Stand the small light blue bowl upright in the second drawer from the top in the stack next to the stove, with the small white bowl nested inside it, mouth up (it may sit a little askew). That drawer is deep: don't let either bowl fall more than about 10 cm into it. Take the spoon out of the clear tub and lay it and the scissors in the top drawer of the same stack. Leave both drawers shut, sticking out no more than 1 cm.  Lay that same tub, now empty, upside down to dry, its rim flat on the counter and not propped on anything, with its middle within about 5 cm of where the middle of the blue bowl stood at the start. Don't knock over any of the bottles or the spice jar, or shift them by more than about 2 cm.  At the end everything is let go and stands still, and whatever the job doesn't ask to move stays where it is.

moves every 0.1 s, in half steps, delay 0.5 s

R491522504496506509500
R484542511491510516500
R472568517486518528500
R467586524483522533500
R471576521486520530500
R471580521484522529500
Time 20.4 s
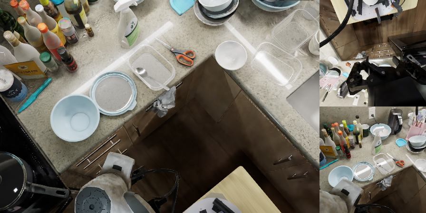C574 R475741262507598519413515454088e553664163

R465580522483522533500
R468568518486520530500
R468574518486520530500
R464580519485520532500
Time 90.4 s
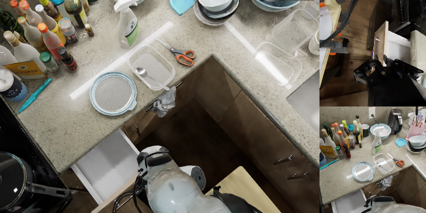C574 R480818259444583493433460563027e520656229

R518460595509478504500
R511466580507484504500
R512466582507482504500
R514468582507480504500
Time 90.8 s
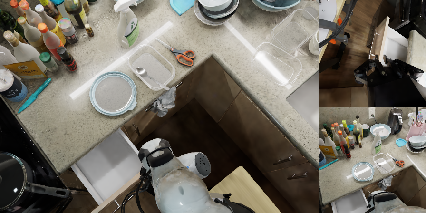C574 R485815268447584492426459553027e522655227

R518466593507476504500
R513472578505482503500
R514472580505482503500
R516472585506478501500
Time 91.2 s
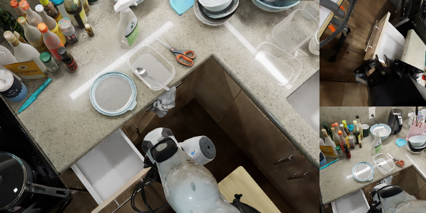C574 R489811278448585491421456542027e524655228

R518468593508474500500
R513474578506480501500
R512472580506480499500
R514470584509476498500
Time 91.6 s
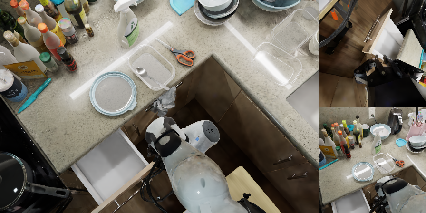C574 R493807289449585490417454530027e526655229

R514466591511472496500
R515460599515470495500
R516458601516466493500
R512462590515468495500
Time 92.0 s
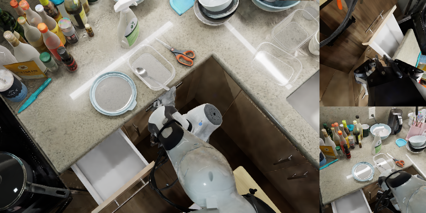C574 R496804299451587488413454518027e528656232

R512462590516468493500
R512462592518466491500
R510466582516470491500
R507462585516468491500
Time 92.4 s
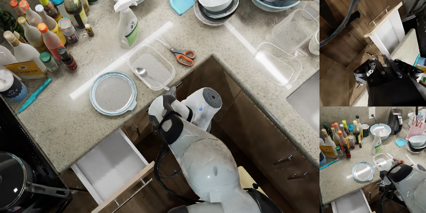C574 R498800311456589489410456503027e529657235

R507460589516466489500
R506464581514470491500
R505462587516468491500
R504462591518466489500
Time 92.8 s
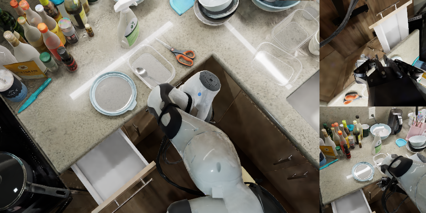C574 R501795321461592491409460487027e529658237

R504466582516470489500
R498468589517468487500
R493470595518466483500
R491474586515470485500
